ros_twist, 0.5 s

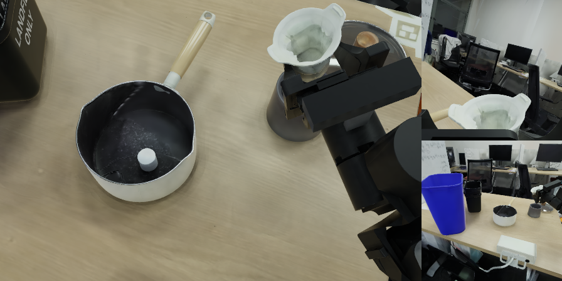R 568 -141 175, 92 -36 14, -39 -88 28, 55. Camera 403 153 559, 35 -29 -89, -63 -77 1

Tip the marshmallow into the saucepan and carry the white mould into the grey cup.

twist: {linear: {x: 0.000, y: -0.036, z: -0.020}, angular: {x: 0.25, y: -0.08, z: 0.07}}
gripper: {position: 0.052}
